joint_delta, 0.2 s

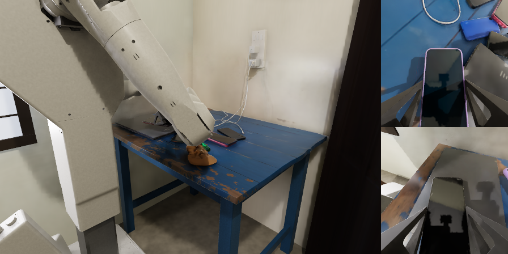R joints -26 -27 55 95 1 -17 65, 419 112 73, -25 72 -65, 93 35 4, 77. L joints 14 17 -2 -86 -39 42 84, 605 236 66, 21 -51 -84, -77 -61 17, 82. Camera -229 -824 411, 64 70 -31, 74 -68 0

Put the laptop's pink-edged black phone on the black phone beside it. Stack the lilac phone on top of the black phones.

R579466444564482422399460 L517508476504511449524459
